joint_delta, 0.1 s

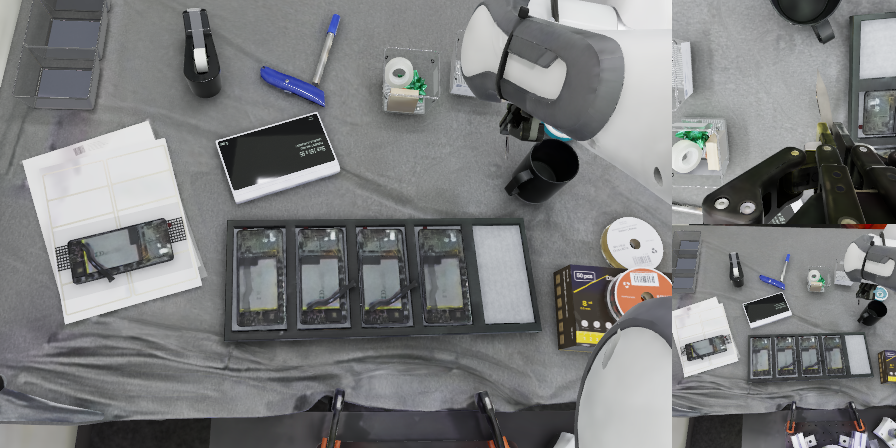R joints -13 10 2 -124 -1 136 -97, 558 -111 227, 3 -2 -100, -100 9 -4, 7. Camera 154 182 899, 35 -7 -93, -1 -100 7

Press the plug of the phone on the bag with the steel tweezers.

R475526488553508453439493
